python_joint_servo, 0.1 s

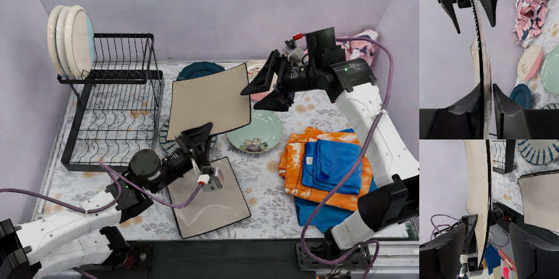R joints 17 89 99 -55 -42 48, 305 -70 349, 31 79 -53, -5 -54 -84, 56. L joints -53 54 31 28 2 66, 237 32 311, 57 -81 9, -28 -30 -91, 11. Camera -185 18 964, 52 2 -86, 0 -100 -2
right.servo_j([0.289, 1.560, 1.728, -0.954, -0.739, 0.845])
right.gripper.move(0.056)
left.servo_j([-0.931, 0.947, 0.550, 0.485, 0.037, 1.150])
left.gripper.move(0.011)

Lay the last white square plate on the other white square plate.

right.servo_j([0.318, 1.581, 1.702, -0.884, -0.692, 0.918])
right.gripper.move(0.049)
left.gripper.move(0.000)
